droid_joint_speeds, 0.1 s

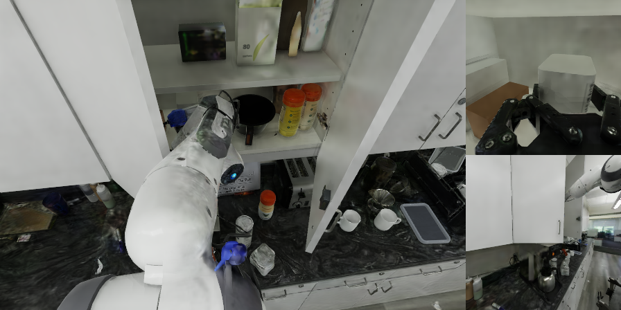R joints 3 24 5 -92 127 150 43, 839 150 667, 86 51 -8, 51 -86 1, 75. Camera 153 -60 1166, 70 6 -72, 9 -100 0

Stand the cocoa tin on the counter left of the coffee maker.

[0.00, 0.00, 0.00, 0.00, 0.00, 0.00, 0.00, 0.60]
